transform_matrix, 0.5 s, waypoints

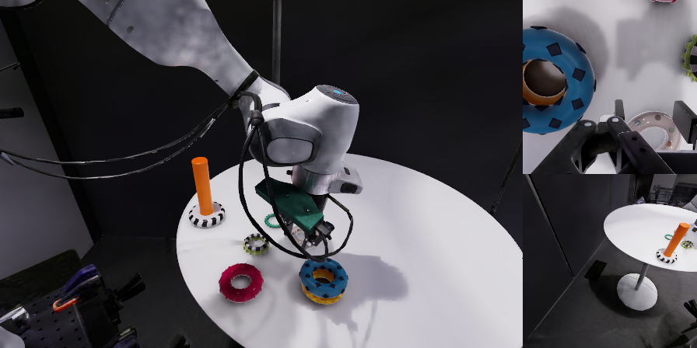R 570 -203 63, -1 18 -98, 2 98 18, 51. Camera 190 -492 494, 60 64 -48, 72 -69 -2
matrix: -1.000 0.018 -0.006 0.570 0.017 0.984 0.178 -0.203 0.009 0.177 -0.984 0.063; gripper: 0.051

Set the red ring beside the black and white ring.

matrix: -1.000 0.001 -0.004 0.468 0.000 0.984 0.180 -0.205 0.004 0.180 -0.984 0.070; gripper: 0.050
